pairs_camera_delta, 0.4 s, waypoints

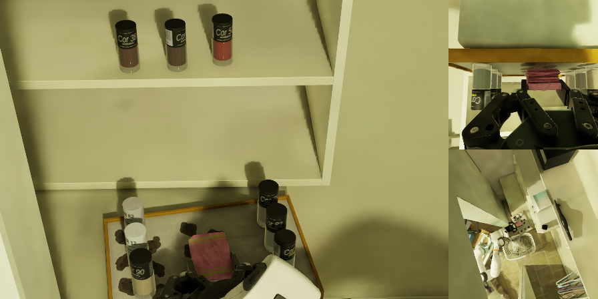R -14 143 849, -16 -23 96, -98 12 -13, 48. Camera 1504, -1 -77 -63

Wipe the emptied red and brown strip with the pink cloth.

position x=-1 y=+2 z=+0 rotation rx=+0.4 ry=+0.0 rz=+0.2 grip=-39
